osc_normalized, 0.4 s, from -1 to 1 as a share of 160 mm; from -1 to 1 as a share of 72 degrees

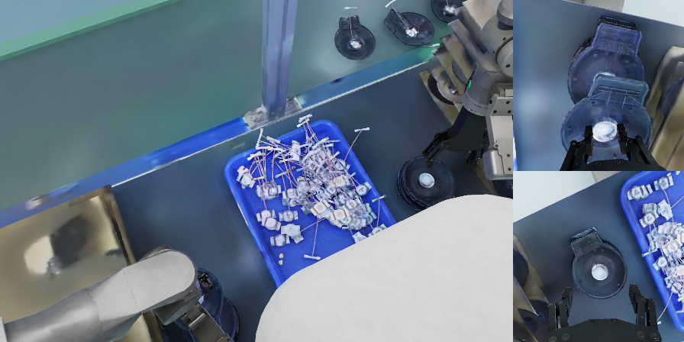R 244 -370 167, -28 12 -95, 37 93 1, 72. L 214 158 101, 0 0 -100, -26 97 0, 30. Camera 113 81 895, 33 -14 -93, -40 -92 0

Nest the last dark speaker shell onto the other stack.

[-0.005, 0.000, 0.021, 0.000, 0.001, -0.002, -1.00, -0.069, 0.013, 0.016, 0.000, 0.000, 0.000, 0.60]
